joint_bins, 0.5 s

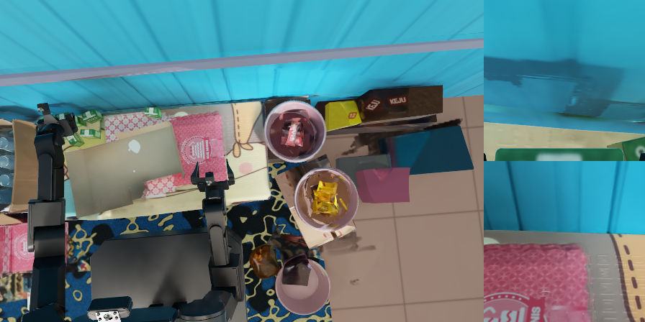R joints 1 6 -1 -114 -5 0 43, 447 -227 171, 94 1 -34, 2 -100 3, 99. L joints 44 -19 -21 57 27 12 -54, 664 311 129, 67 8 -74, 11 -99 0, 68. Camera 342 -328 1377, 9 0 -100, -8 -100 -1

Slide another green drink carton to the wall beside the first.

128 128 128 128 128 128 128 252 128 128 128 128 128 128 128 122
